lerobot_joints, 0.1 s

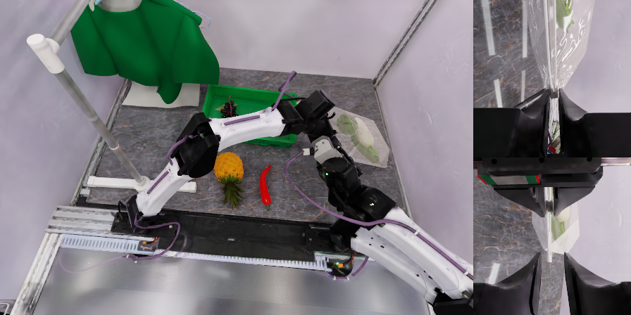R joints 44 28 22 -29 52 -26, 211 -298 171, 92 -20 -35, 15 -63 76, 26. L joints -60 136 124 -29 7 -80, 270 -277 171, 27 -72 -64, 16 -62 77, 8. Camera -184 13 837, 49 2 -87, 8 -100 2
{"right_j1.pos": 44.5, "right_j2.pos": 27.5, "right_j3.pos": 22.2, "right_j4.pos": -29.4, "right_j5.pos": 52.1, "right_j6.pos": -26.1, "right_grip.pos": 31, "left_j1.pos": -60.2, "left_j2.pos": 135.9, "left_j3.pos": 124.3, "left_j4.pos": -28.6, "left_j5.pos": 6.9, "left_j6.pos": -79.7, "left_grip.pos": 9}

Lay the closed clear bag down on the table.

{"right_j1.pos": 44.6, "right_j2.pos": 27.5, "right_j3.pos": 22.1, "right_j4.pos": -29.4, "right_j5.pos": 52.0, "right_j6.pos": -26.0, "right_grip.pos": 31, "left_j1.pos": -60.2, "left_j2.pos": 135.9, "left_j3.pos": 124.3, "left_j4.pos": -28.6, "left_j5.pos": 6.9, "left_j6.pos": -79.7, "left_grip.pos": 0}
